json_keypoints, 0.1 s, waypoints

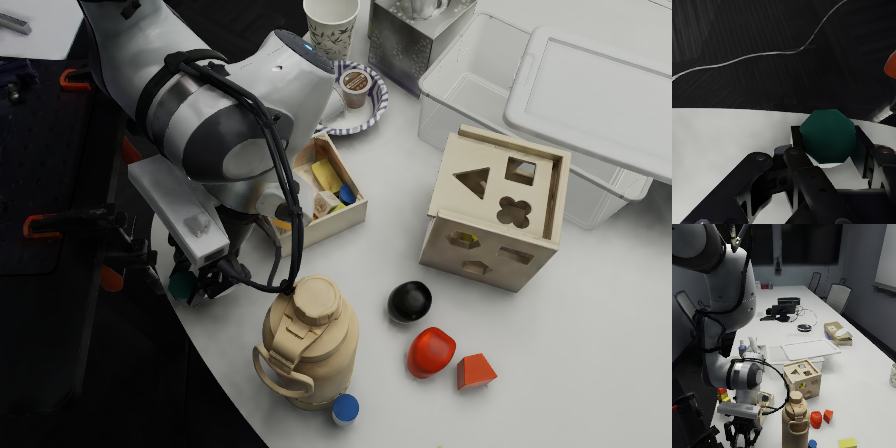R 261 -141 33, -50 -36 -79, -58 81 0, 39. Camera 432 -387 663, 4 45 -89, 100 -7 1
{"arm": {"points": [320.6, -98.5, 128.0, 277.8, -165.2, 33.2, 243.8, -117.4, 33.1]}}

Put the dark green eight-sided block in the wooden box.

{"arm": {"points": [330.5, -91.2, 147.3, 276.1, -142.3, 52.8, 264.0, -125.2, 52.9]}}
